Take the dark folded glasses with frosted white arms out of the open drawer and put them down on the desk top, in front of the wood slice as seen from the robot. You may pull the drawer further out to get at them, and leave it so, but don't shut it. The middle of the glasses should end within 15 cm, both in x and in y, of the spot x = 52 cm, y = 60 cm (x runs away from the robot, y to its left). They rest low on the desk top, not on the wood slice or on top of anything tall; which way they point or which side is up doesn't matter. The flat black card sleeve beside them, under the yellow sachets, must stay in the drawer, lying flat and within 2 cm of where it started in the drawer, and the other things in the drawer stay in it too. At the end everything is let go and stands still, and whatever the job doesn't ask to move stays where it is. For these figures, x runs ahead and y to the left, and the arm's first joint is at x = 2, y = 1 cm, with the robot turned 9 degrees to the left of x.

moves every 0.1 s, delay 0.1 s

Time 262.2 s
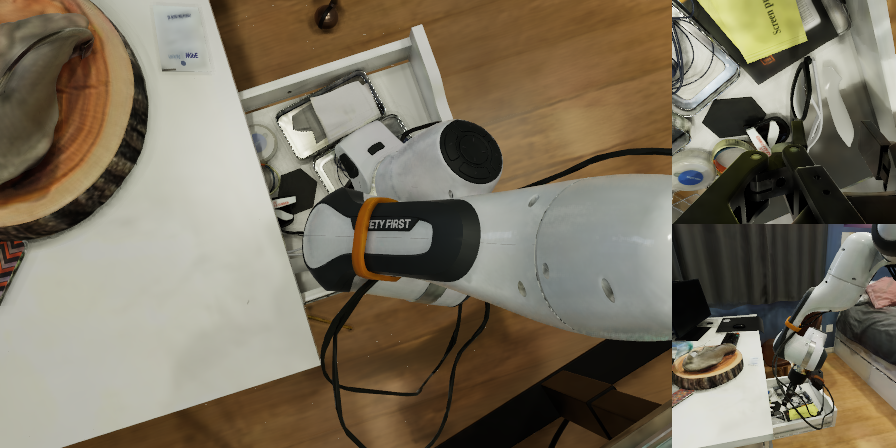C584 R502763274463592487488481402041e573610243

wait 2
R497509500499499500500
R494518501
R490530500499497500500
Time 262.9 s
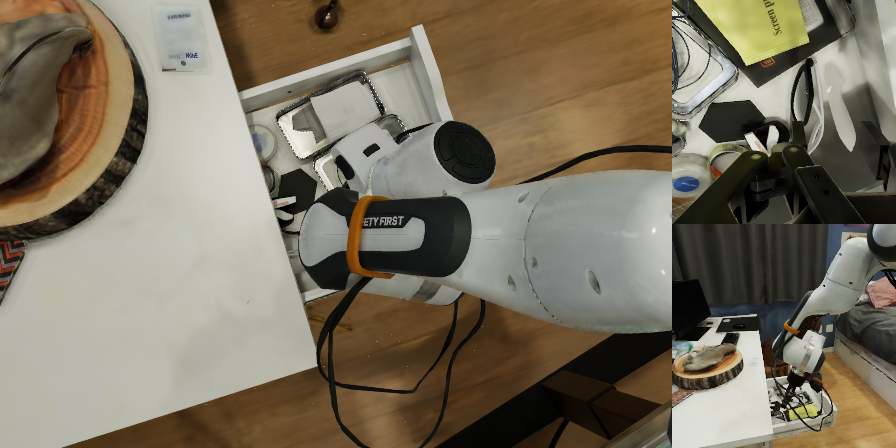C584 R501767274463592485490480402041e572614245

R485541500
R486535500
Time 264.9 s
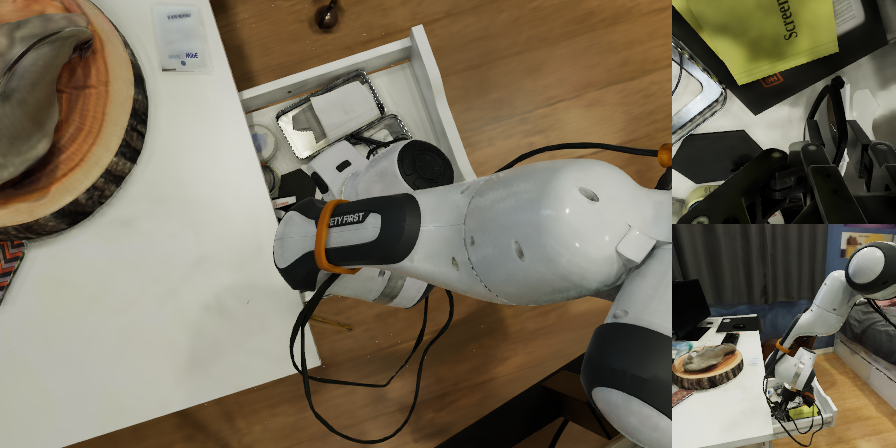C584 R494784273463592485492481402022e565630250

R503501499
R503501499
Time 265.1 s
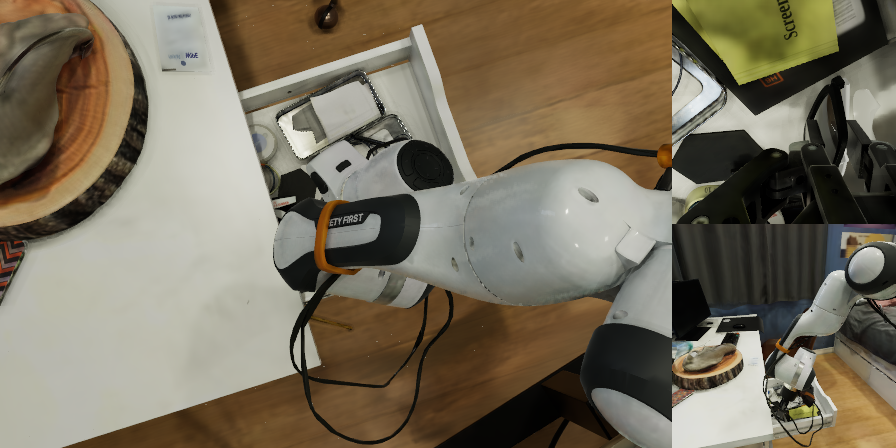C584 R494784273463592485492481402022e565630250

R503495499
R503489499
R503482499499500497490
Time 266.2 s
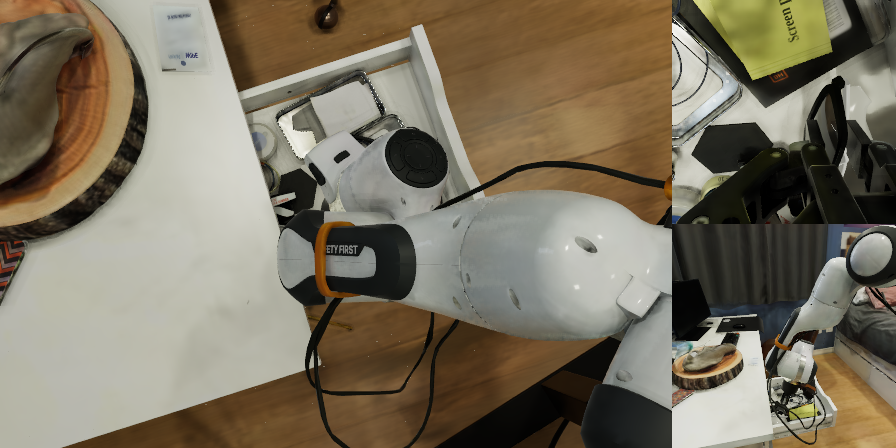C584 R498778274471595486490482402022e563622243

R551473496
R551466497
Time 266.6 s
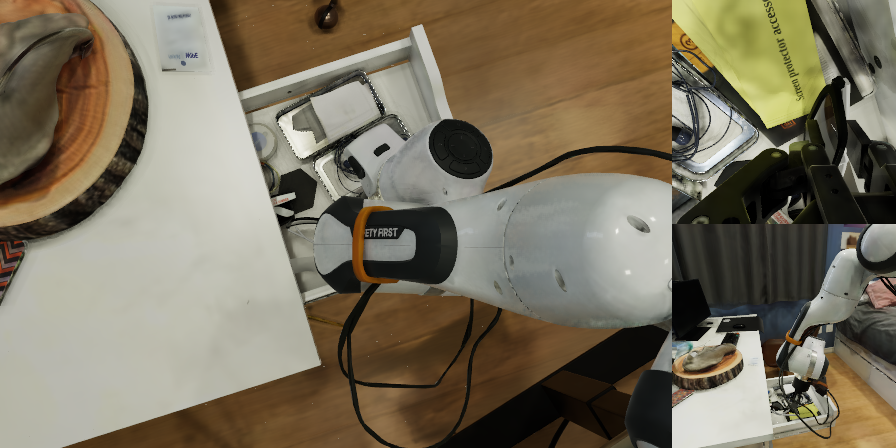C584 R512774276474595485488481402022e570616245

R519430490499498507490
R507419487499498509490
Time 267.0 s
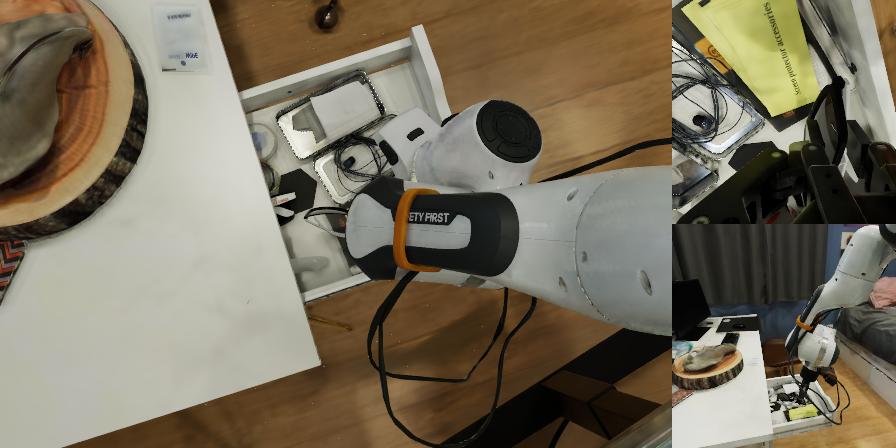C584 R517760277470594485489481402022e578604241

R502429485499499507490
R505450486499499505490
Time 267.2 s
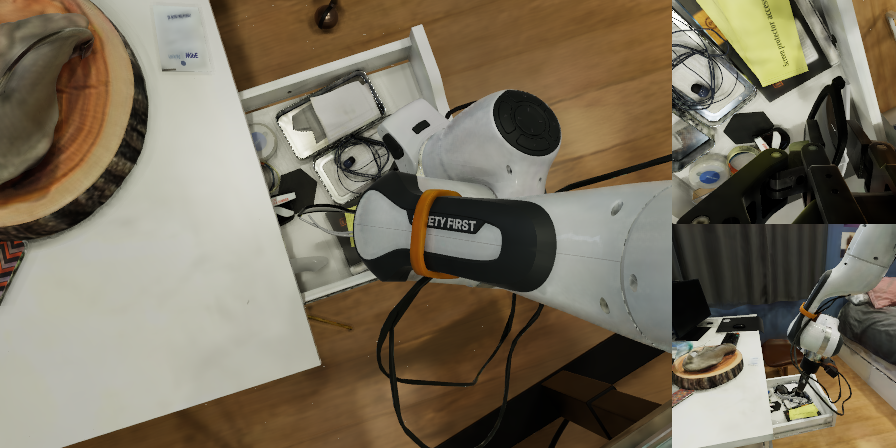C584 R516749277466593485490481402022e583598236

R508470488499499503490
R509484490
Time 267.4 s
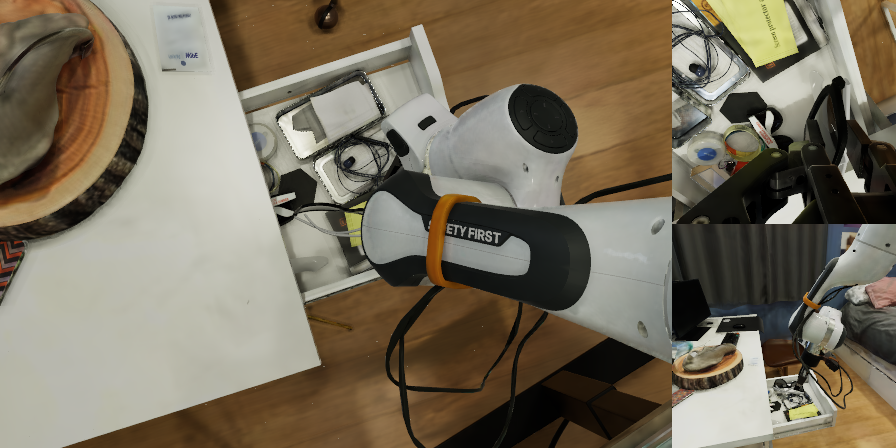C584 R515741276464592485491481402022e586593232

R508492491
R506494492
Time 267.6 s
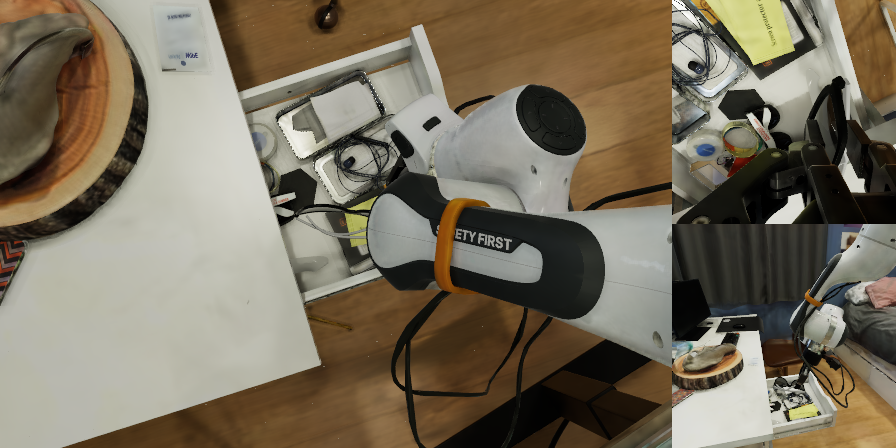C584 R516741275464592485491481402022e587592231

R504493494
R503492495
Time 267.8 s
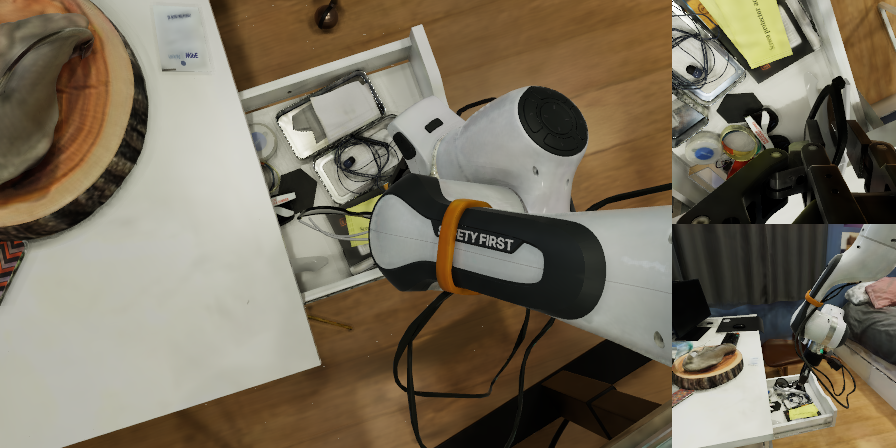C584 R517741275464592485491480402022e587592231

R502492496
R501494497
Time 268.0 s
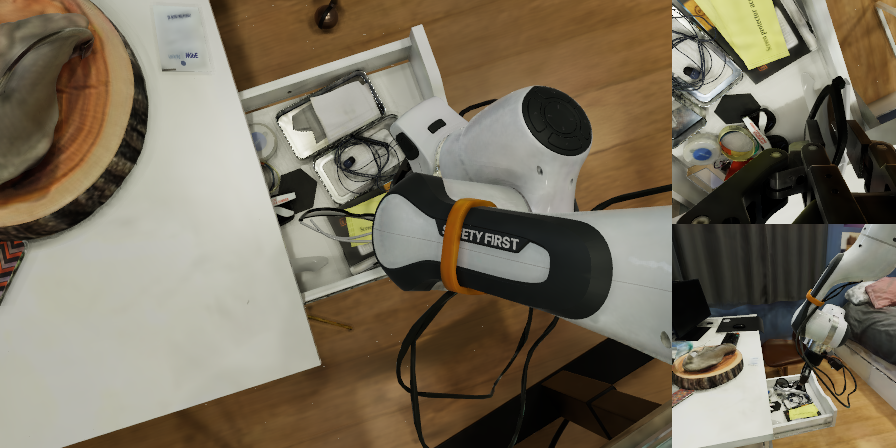C584 R517740274464592484491480403022e588591231

R500497498
hold
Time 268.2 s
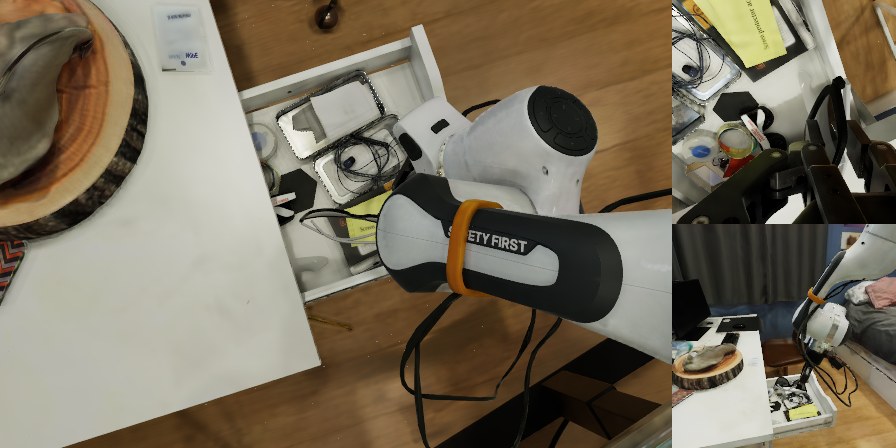C584 R518739274463592484491480402022e589591230

hold
R499502501
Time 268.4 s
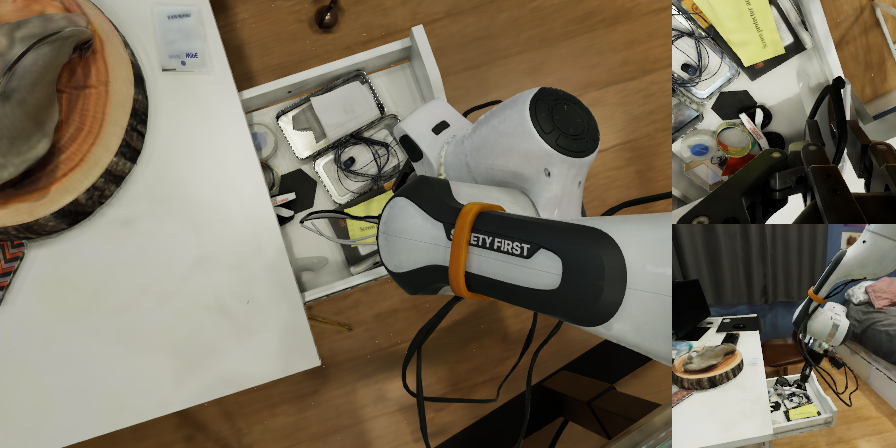C584 R518739273463592484492480402022e590590230

R499502502
R499502502
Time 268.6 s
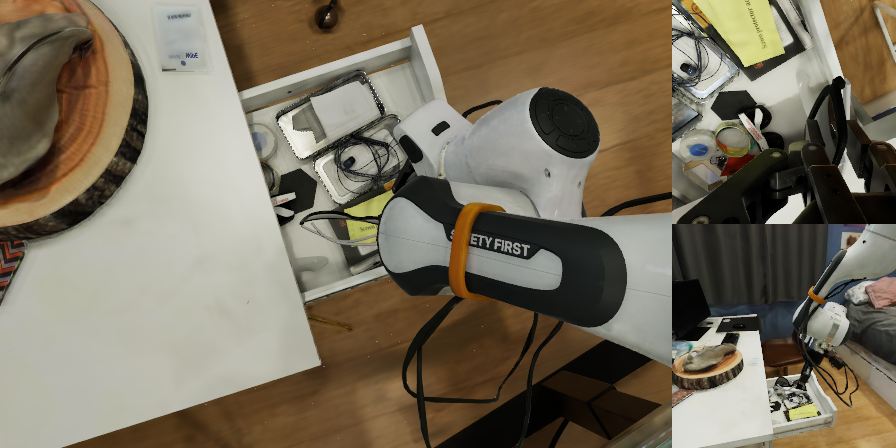C584 R518739273464592484492480402022e590590230

R499502502
R499502502
R499502502
R499502501
R499502501
R485502498
R472502495
R458501492
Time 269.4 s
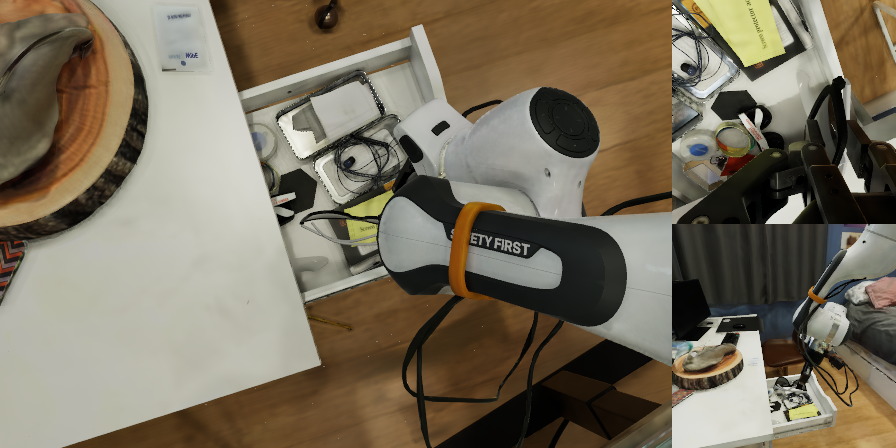C584 R517739273463592484492480402022e589591230

R448501490
R444502489
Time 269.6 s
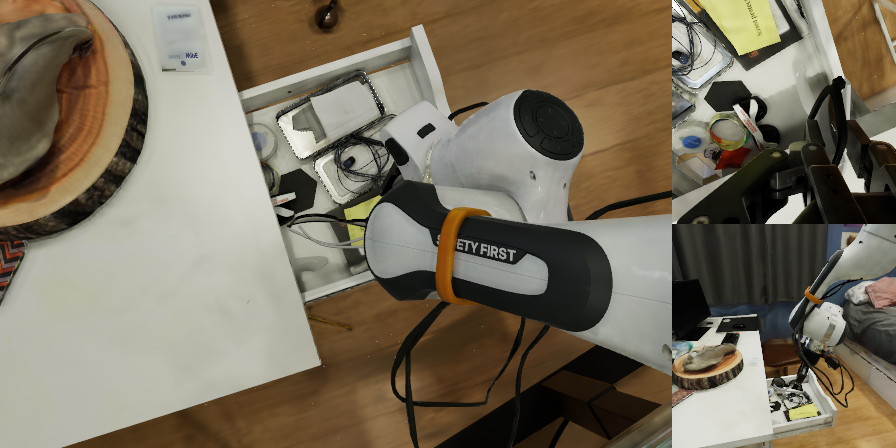C584 R512738272463591483493479402022e588591230

R458503494
R459504496
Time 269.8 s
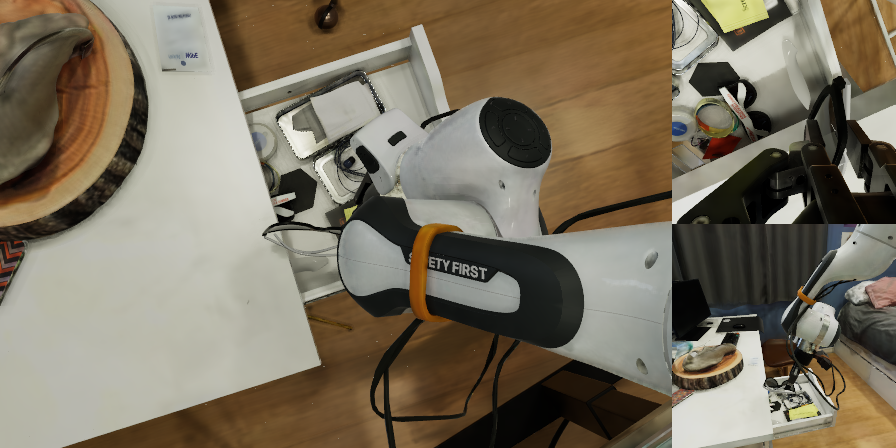C584 R504738269462591482494478403022e585593230

R458505497502503499490
R452504496502503499490
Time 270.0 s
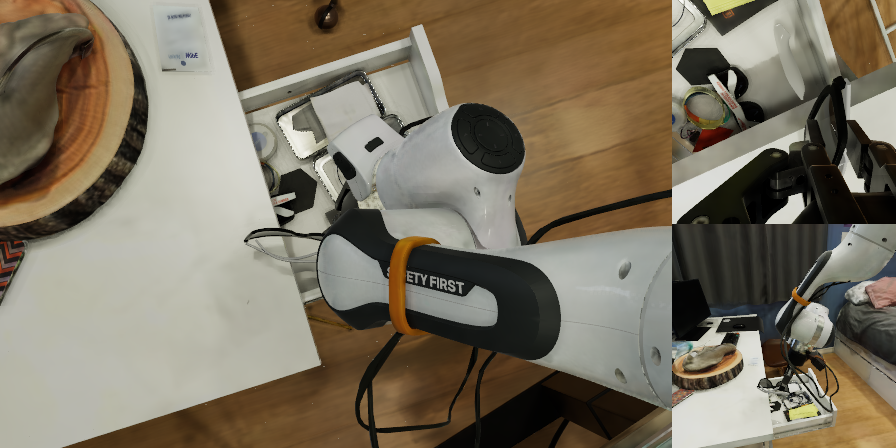C584 R499738268462591482494478403022e583594230

R461504498502503499490
R458505497502502498490
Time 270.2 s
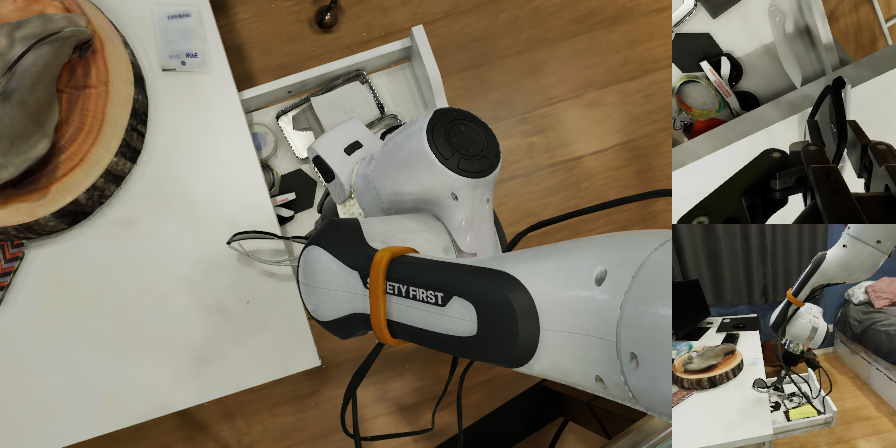C584 R493737267462591482493477403022e580595230

R456505497503502498490
R451504497503502498490
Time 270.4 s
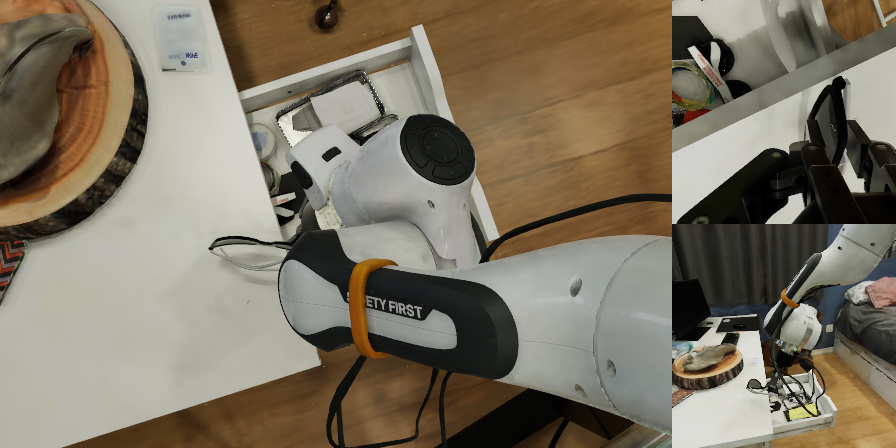C584 R488737265462591482493477403022e578597230

R460504498503502499490
R458505498503502499490
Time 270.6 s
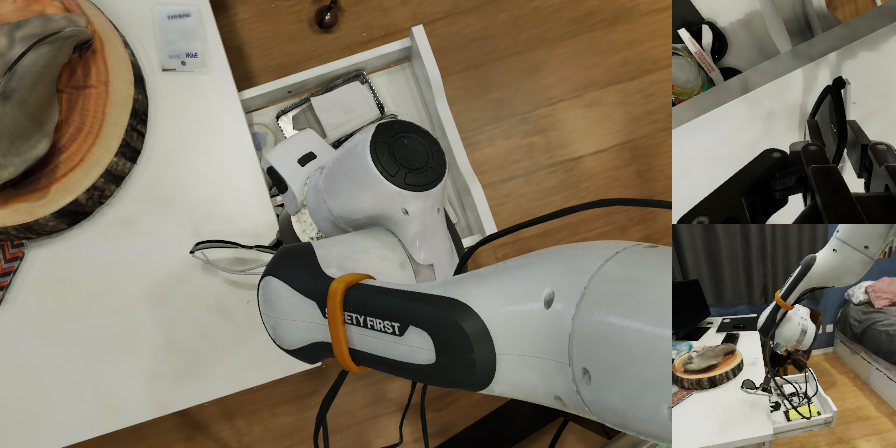C584 R482737264462591482493477403022e575599230

R457505498503502499490
R451505498503502498490
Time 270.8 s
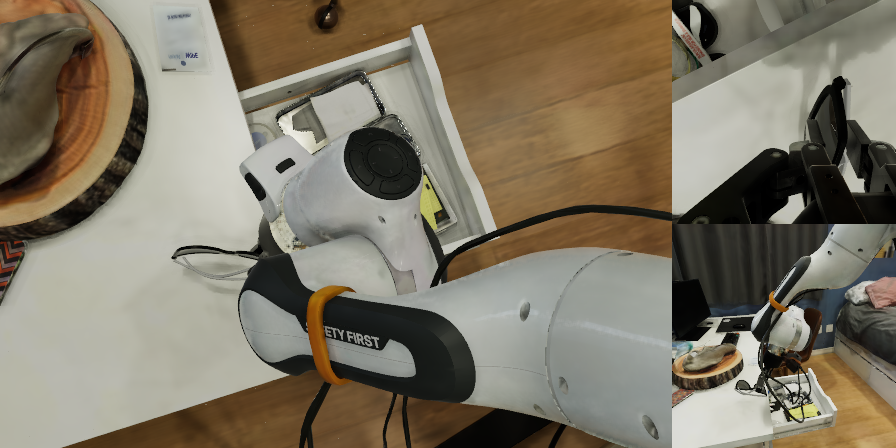C584 R477737262462591482493478403022e573600229

R460505498502502498490
R458506496502502499490
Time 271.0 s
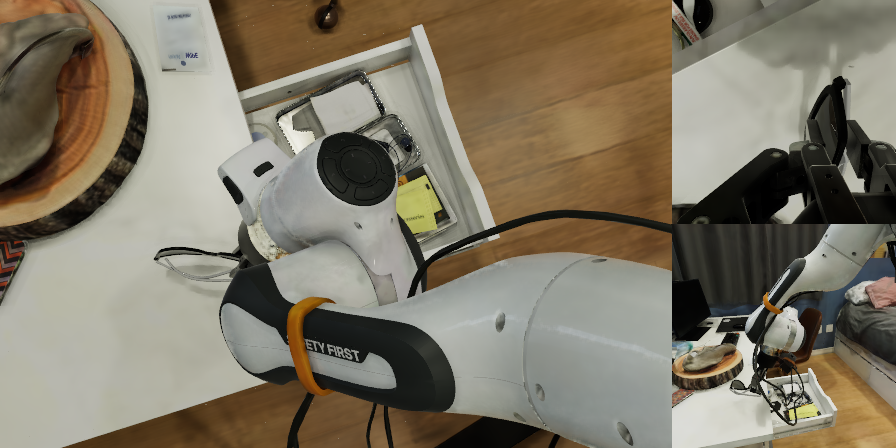C584 R471737262462591483493478403022e570602229

R456507495
R460507496
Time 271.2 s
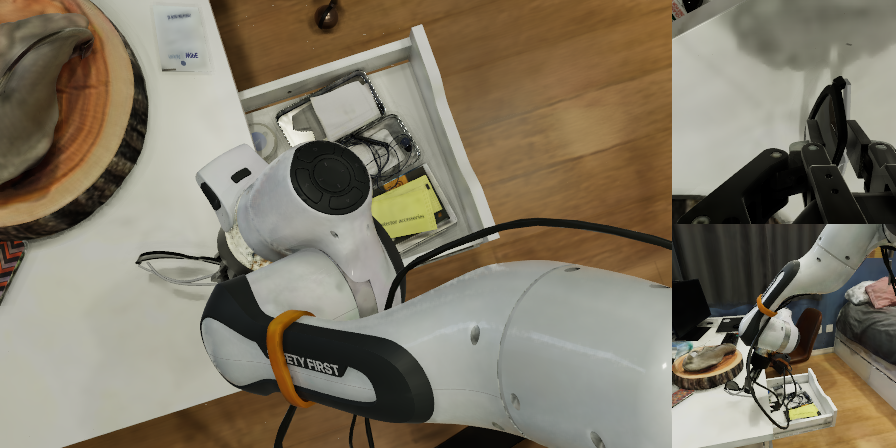C584 R466737261461591483492479403022e568604228

R458511495
R458515494
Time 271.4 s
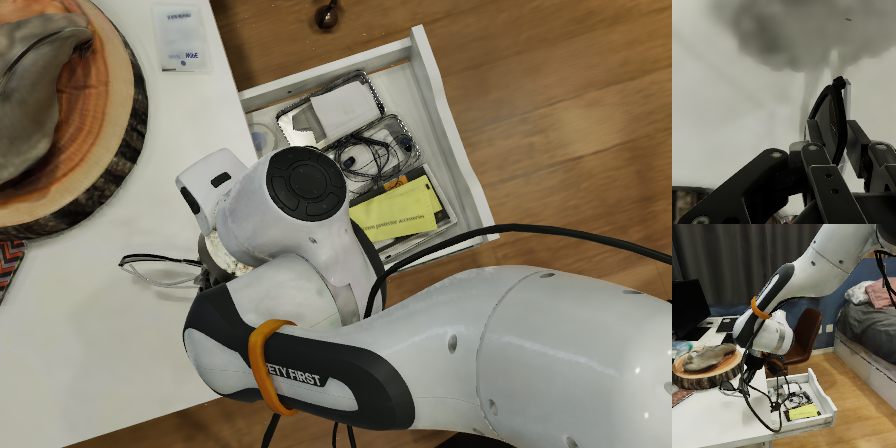C584 R459738259461591484492479403022e564608228

R464522496
R471527497
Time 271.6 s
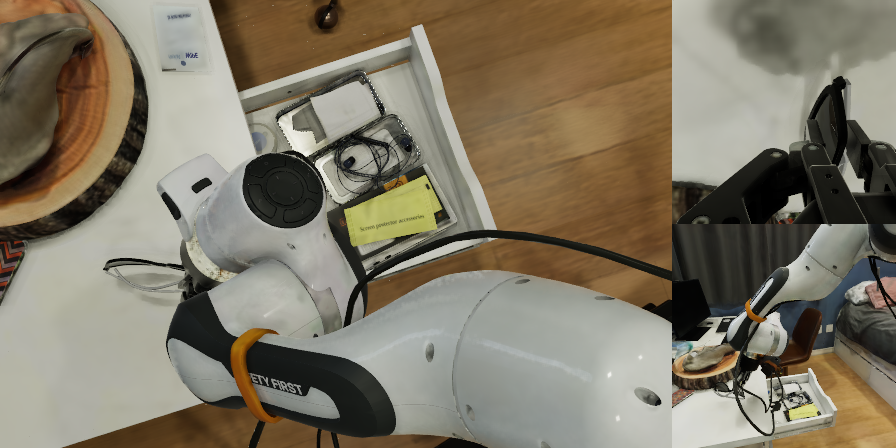C584 R456739258461590483492479403022e562610228

R481527500
R487524502
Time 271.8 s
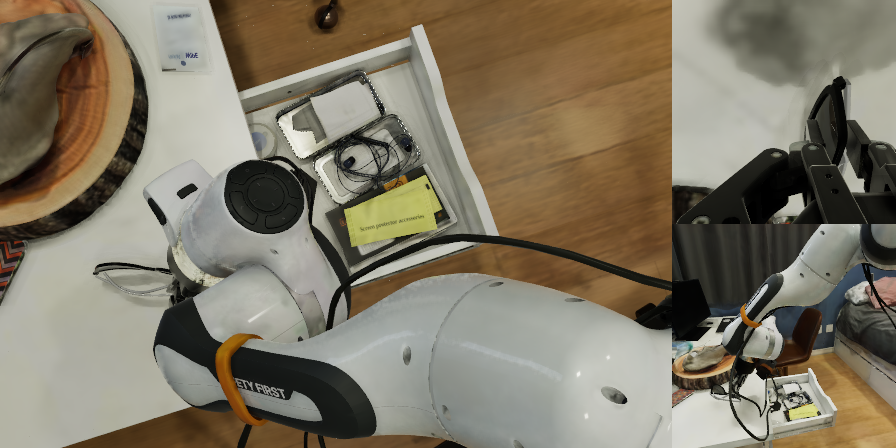C584 R453743257461591483492478403022e560613228

R491517503
R492511503
